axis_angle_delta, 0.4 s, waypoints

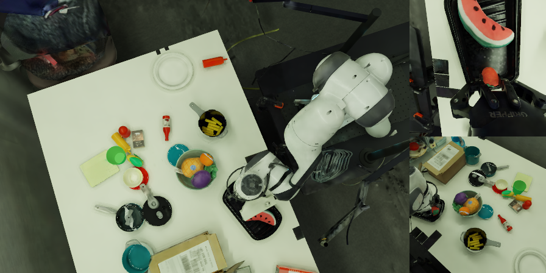R 455 199 34, 0 0 -100, 99 15 0, 43. Camera 621 225 1452, -7 -20 -98, -95 33 0

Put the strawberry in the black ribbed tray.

position: 0.2 -0.2 -0.1; rotation: -0.65 -0.08 -0.75 0.2; gripper: 0.3
